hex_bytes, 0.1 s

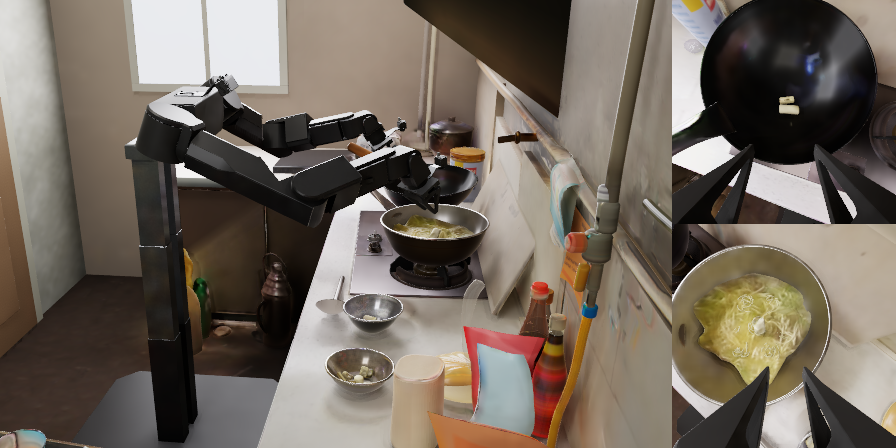R 250 597 1764, 43 86 28, 56 -1 -83, 37. L 188 604 2257, 52 84 12, 22 1 -98, 68. Camera 830, 0 34 94, 100 0 0

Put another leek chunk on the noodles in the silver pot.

6ED8A37A97D27D387D9E58008008008008008004F7
